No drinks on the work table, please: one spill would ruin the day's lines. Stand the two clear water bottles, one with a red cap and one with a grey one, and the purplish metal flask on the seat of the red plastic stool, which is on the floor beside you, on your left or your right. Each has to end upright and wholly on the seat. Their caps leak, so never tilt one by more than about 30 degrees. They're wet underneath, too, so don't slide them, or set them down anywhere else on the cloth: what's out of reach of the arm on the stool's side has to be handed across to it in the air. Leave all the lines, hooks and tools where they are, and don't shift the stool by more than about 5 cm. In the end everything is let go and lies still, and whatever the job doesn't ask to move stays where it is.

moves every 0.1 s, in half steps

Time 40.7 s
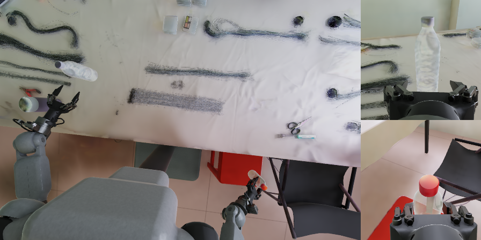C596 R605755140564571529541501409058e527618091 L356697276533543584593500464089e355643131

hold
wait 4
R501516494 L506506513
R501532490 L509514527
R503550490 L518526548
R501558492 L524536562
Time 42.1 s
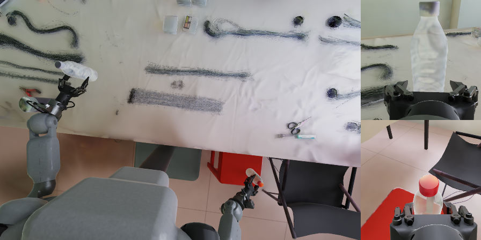C596 R606771137564571529541500409058e527631098 L363707297533542585593500464089e355653149

R496514500 L509518527
R496510500 L506514517
R496508500 L505510511
R496506500 L502506504
R496504500 L500504500
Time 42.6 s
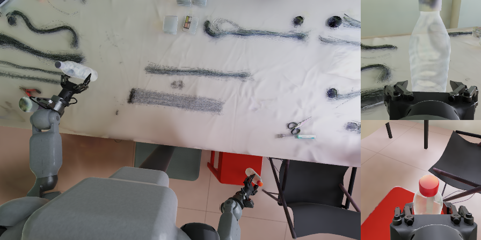C596 R606772137564571529541500409058e527633099 L365708300533542585593500464089e355655153

R496502500e508498501
Re508498501
hold
hold
hold
hold
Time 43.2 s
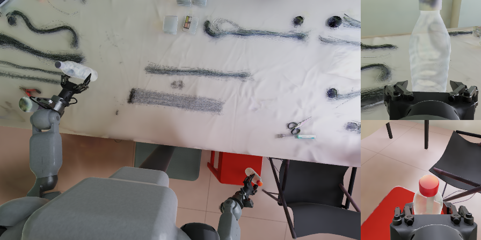C596 R606772137564571529541501409058e528633099 L365709300533542584593500464089e355655153

R500500500500502500533 L500502500500500500460
R500500500500502500533 L500500500500500500460
R498500500500500500529 L500500500500500500460
R498500502500500500512 L500498500500500500460
L500498500500500500460
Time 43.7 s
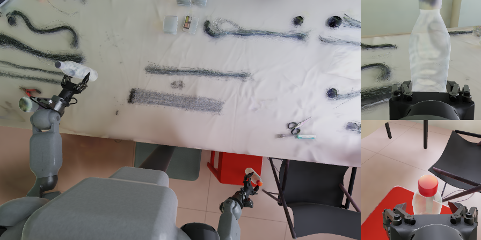C596 R605773137564571529541500409089e528633098 L365709300533543584593500464068e355655152

L500498500500500500460
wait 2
R491492495 L500482500
R483482492 L500466500
R466466482 L500432504
R453454476 L502410504
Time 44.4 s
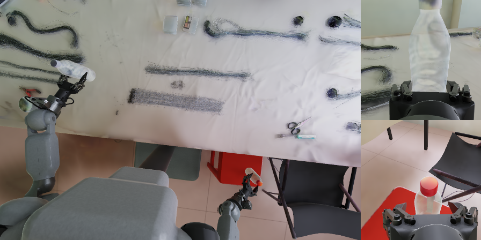C596 R602767136565570529541500409089e527628095 L364702299532544584593499464068e354654151

R452434474 L503418506
R459420477 L502438504
R472416481 L502468502
R478422485 L502484502
R484442488 L502496502
